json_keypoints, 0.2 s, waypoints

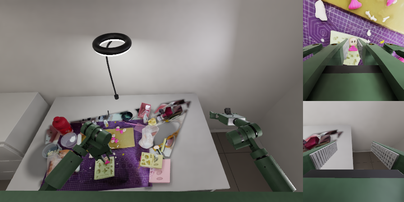R 671 -429 174, 75 -2 -66, -2 -100 2, 85. L 430 260 37, 0 0 -100, 44 -90 0, 22. Base. Camera 114 -2 905, 67 -1 -74, 0 -100 1
{"right": {"points": [581.5, -425.8, 253.4, 672.3, -376.2, 172.9, 670.4, -481.4, 174.7]}, "left": {"points": [430.3, 260.5, 157.4, 439.5, 241.7, 37.4, 421.4, 279.2, 37.4]}, "base": [0.0, 0.0, 0.000]}

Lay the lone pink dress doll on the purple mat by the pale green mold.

{"right": {"points": [581.5, -425.9, 253.5, 672.2, -376.3, 173.1, 670.3, -481.4, 174.8]}, "left": {"points": [417.5, 247.4, 157.7, 425.1, 229.6, 37.7, 410.4, 265.3, 37.7]}, "base": [-0.2, 0.2, 0.000]}
